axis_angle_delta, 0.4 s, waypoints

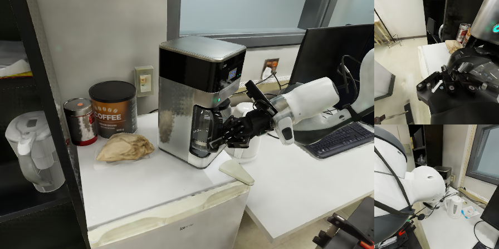R 526 111 265, 44 75 -50, 87 -49 3, 14. Camera 159 506 659, 66 -53 -54, -59 -81 7

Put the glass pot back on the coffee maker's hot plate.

position: 1.8 0.0 0.1; rotation: -0.96 0.27 0.07 2.3; gripper: 0.0
